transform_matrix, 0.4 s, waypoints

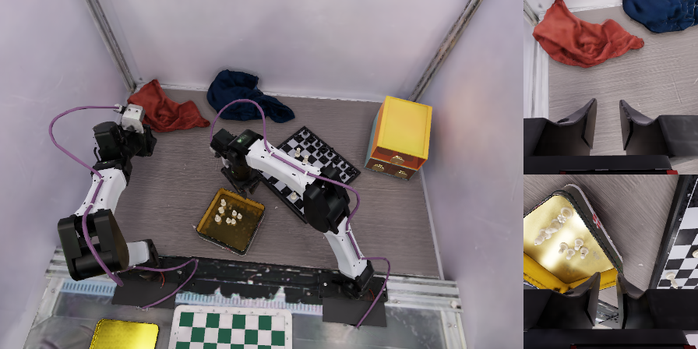R 241 37 96, 8 9 -99, 69 -73 -1, 24. L 372 362 165, 90 -13 -41, -15 -99 0, 32. Camera -195 -34 991, 49 3 -87, 8 -100 1
right matrix: 0.723 0.686 0.080 0.241 0.680 -0.728 0.090 0.037 0.119 -0.011 -0.993 0.096; gripper: 0.024
left matrix: 0.405 -0.146 0.903 0.372 -0.064 -0.989 -0.131 0.362 0.912 -0.004 -0.409 0.165; gripper: 0.032

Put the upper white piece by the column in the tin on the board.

right matrix: 0.692 0.705 0.154 0.207 0.689 -0.709 0.152 0.084 0.217 0.001 -0.976 0.066
left matrix: 0.406 -0.141 0.903 0.372 -0.061 -0.990 -0.127 0.362 0.912 -0.004 -0.410 0.165
